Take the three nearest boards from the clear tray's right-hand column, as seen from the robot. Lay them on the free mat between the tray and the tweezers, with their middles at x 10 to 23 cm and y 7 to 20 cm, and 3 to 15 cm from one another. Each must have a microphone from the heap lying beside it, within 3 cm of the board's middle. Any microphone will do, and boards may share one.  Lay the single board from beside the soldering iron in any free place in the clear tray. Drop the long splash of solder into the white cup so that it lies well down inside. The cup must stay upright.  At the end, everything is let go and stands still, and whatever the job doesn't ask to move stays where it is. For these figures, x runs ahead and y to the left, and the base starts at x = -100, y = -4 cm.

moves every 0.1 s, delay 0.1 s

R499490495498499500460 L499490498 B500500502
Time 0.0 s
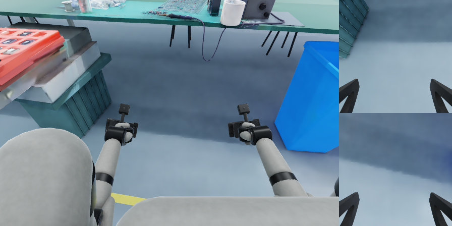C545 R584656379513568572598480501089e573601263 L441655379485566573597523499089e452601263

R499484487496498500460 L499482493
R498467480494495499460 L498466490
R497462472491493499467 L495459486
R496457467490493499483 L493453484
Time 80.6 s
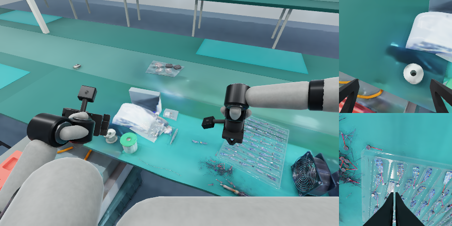C546 R563639339517598494538499593002e594539293 L433612348486566573597523498089e429595237

R526499487499503501500
R535499483499505500500
R529499488499505499500
R525499489500504500500
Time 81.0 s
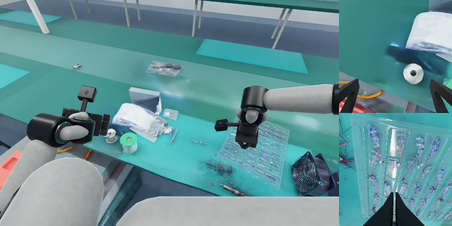C546 R574639335516598492542500591002e600537288 L433612348486566573597523498089e429595237

R525500487500503501500
R536500482499505500500
R528499487499504499500
R526499489500504500500
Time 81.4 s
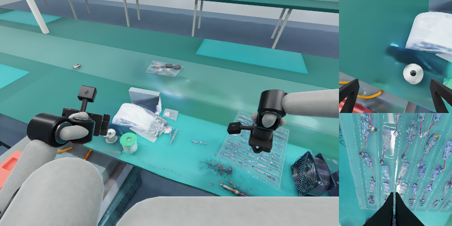C546 R584639330516598492547500589002e605534282 L433612348486566573597523498089e429595237

R525500489500504501500
R533500485500505500500
R526500487499504499500
R520503490499503499500
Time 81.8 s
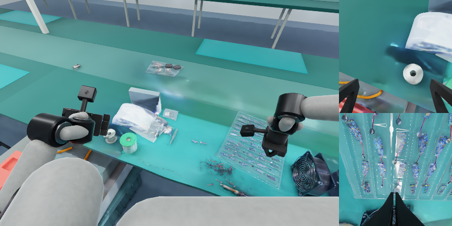C546 R594639326515599492551500586002e609532277 L433612348486566573597523498089e429595237

R515506492499502500500
R516507492500502500500
R519507490499503500500
R514506491
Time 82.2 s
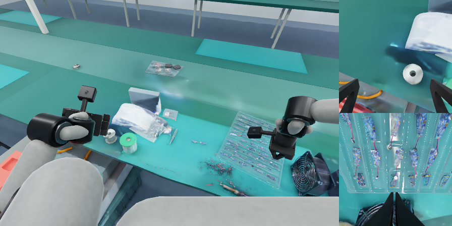C546 R599640325514599492552499585002e610531275 L433612348486566573597523498089e429595237

R509503495
R504504496
R502507497
R501509497
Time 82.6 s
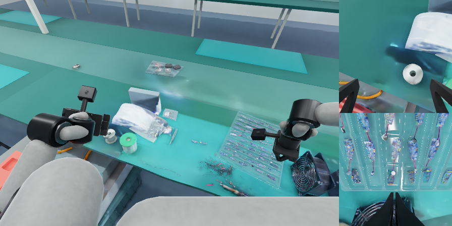C546 R602642324514599492553499585002e611531274 L433612348486566573597523498089e429595237

R501507498
R498505499
R500505500
R500504500
